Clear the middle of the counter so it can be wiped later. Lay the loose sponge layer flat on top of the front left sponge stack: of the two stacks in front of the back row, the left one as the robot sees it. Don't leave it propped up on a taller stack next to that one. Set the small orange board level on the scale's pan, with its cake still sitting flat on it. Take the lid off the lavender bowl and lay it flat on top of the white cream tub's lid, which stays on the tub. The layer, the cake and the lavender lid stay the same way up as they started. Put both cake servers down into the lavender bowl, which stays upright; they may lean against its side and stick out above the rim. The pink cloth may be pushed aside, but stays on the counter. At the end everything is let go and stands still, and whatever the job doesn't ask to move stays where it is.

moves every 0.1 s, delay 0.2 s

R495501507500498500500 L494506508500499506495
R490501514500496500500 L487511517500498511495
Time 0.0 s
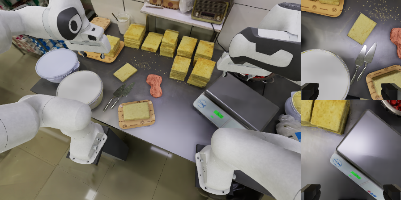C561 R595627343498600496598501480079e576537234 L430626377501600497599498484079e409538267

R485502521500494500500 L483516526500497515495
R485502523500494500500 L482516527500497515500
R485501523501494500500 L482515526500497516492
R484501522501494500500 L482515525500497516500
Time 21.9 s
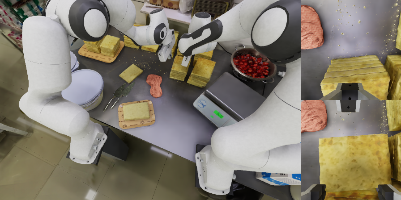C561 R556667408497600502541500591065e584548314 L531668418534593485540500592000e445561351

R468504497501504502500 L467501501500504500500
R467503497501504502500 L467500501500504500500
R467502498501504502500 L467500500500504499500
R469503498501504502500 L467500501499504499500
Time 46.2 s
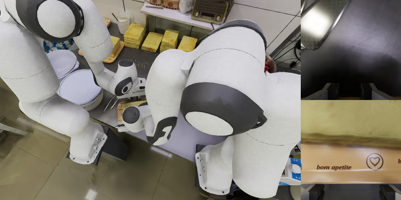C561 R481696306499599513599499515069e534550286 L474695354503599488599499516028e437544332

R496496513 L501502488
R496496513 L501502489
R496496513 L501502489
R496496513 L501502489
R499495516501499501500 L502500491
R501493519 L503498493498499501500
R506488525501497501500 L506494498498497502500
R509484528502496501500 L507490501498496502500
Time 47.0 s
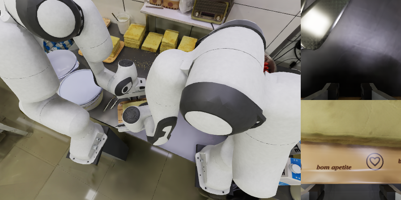C561 R482697307499599512599499516069e535550287 L474695354503599488599499516028e437543331

R513481533502494501500 L510487506498495501500
R514480535502494501500 L511486508497494501500
R515479537501493501500 L511486509497493501500
R515478537501493501500 L512485509498493501500
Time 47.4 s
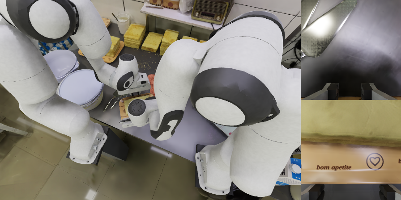C561 R486693312498599512598500522069e540547289 L476691359504599488598499522028e436542329

R515478536501493501500 L512485508498493501500
R514478536502493501500 L513485508498494501500
R514477536502493501500 L513485508497494501500
R514477537502493501500 L514485508497493501500
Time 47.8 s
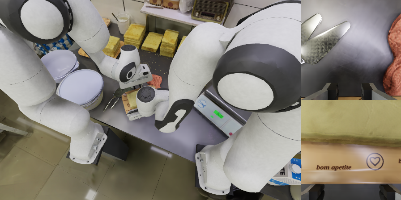C561 R495686324496599511594500533069e551542292 L480683369505599489594499533028e433540326

R514478535501493501500 L515486507497493501500
R515479535501493502500 L516487507498493501500
R516479534502493502500 L518487505498493501500
R517479533502493502500 L519487505498493501500
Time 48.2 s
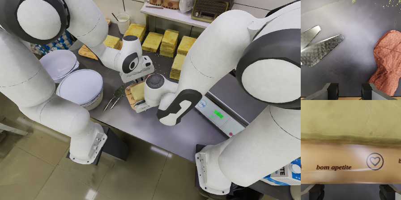C561 R504680334496599511590499543069e560539291 L483677377507599489590499543028e432539325

R518480532502493502500 L521487503498494500500
R518480531502493502500 L522489503497493501500
R519481530502493502500 L523490502498493501500
R520482529502493502500 L525491501498493501500
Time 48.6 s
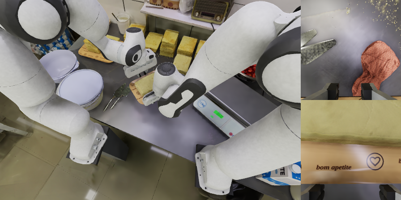C561 R513674343494599510585500553069e566536288 L488671384508599490585499553028e433539325

R521483528502493502500 L526492500498493500500
R521483528502493502500 L527492500497493500500
R523484527502493502500 L529493498498493500500
R523485526502492502500 L530493498498493500500
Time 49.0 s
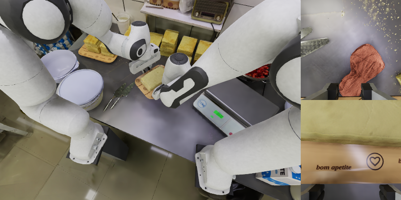C561 R525670351493599509579500562069e570535284 L495667389509599490579499562028e434540326

R523486524502492502500 L531494497498493500500
R523487524502493502500 L532494496498493500500
R523487523502493502500 L532494496498493500500
R523487523502493502500 L533494496499493500500
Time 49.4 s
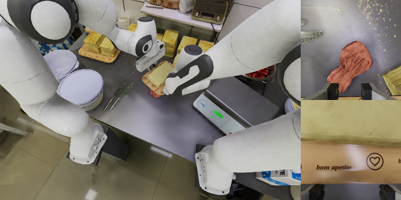C561 R537666358492599507571501571069e573534282 L504664392510599491571500570028e436542328

R523487523502493501500 L533494496499493499500
R523487523502492501500 L534494496499492499500
R522488522502492501500 L534494495498492499500
R523489520502492501500 L535494494498492500500
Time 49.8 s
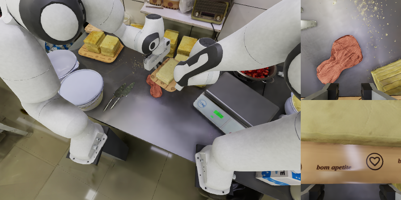C561 R550664364490599507562501578069e576533281 L513662394511599492563499578028e440544330

R523489518502492501500 L536494492499492500500
R524490516502492501500 L537494490499492500500
R524490514501491501500 L538495488499491499500
R524491513501491501500 L538495486499491499500
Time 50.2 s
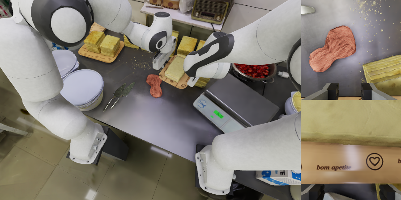C561 R564662369489599506552500585069e578533281 L523660395511599493552500585028e444546332

R524492510501490501500 L539496484499490499500
R524494508501490501500 L539496482499490499500
R524495505501490501500 L540497479499490499500
R523496503501490501500 L540497478500490499500
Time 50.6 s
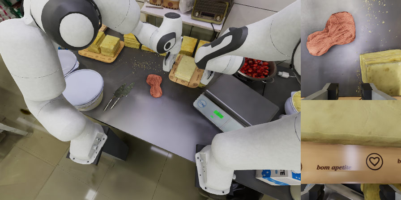C561 R578660372488599505540500592069e581533282 L535659391512599494540501592028e448548331

R522497500500490501500 L540498476500490498500
R521498498500490501500 L539498475500490498500
R519499497500490501500 L539499475500490498500
R518500496500490501500 L539498474500490498500
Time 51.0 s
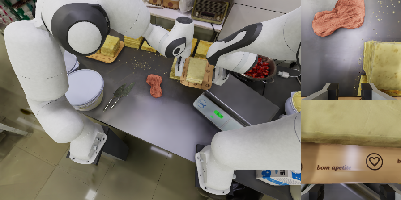C561 R592660371487599503526500597069e584533281 L546659383512599496526501597028e454550330

R518500495500490501500 L539498474500491498500
R517500495500490501500 L539498475500491498500
R517500495499491500500 L539498476501491498500
R516500495499491500500 L539498476501491498500
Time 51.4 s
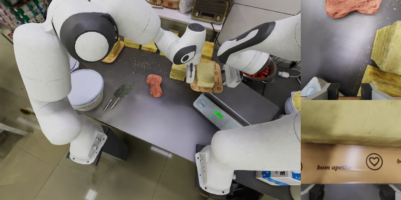C561 R603660368487599502514500599069e586533281 L556660375512599497514501599028e459552327

R515500495499490501500 L539497477501491498500
R515501494499490502500 L539497477500491497500
R515502494499491501500 L539497478500491497500
R514502493499491501500 L539497479501491497500
